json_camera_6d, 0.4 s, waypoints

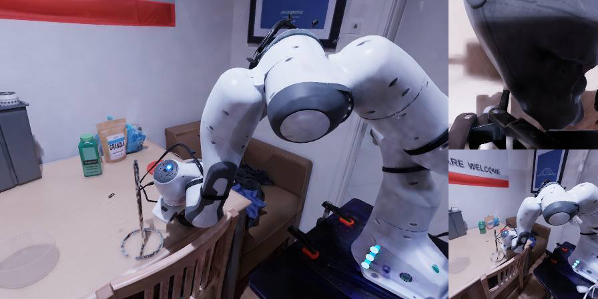R -137 247 924, 3 56 83, 98 -17 8, 88. Camera 652, 6 -91 -42
{"arm": {"position": [-0.137, 0.247, 0.924], "rotation": [-0.185, -0.811, 0.555, 0.982, -0.171, 0.077], "gripper": 0.088}}

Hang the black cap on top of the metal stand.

{"arm": {"position": [-0.142, 0.255, 0.927], "rotation": [-0.167, -0.818, 0.550, 0.986, -0.149, 0.077], "gripper": 0.088}}
